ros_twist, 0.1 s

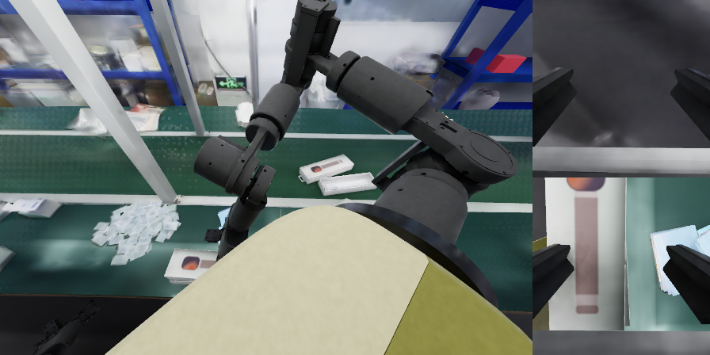R 320 -70 90, 27 23 -94, 70 -72 2, 75. L 588 402 -173, 72 -1 -69, 2 -100 3, 78. Base. Head -42 49. Camera 101 -42 609, 49 -44 -75, -67 -74 0

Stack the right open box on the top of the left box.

right_twist: {linear: {x: 0.108, y: -0.099, z: 0.020}, angular: {x: -0.08, y: -0.05, z: 0.05}}
right_gripper: {position: 0.078}
left_twist: {linear: {x: 0.000, y: 0.000, z: 0.000}, angular: {x: 0.00, y: 0.00, z: 0.00}}
left_gripper: {position: 0.078}
cmd_vel: {linear: {x: 0.000, y: 0.000}, angular: {z: 0.00}}
head: {pan: 0.00, tilt: 0.00}
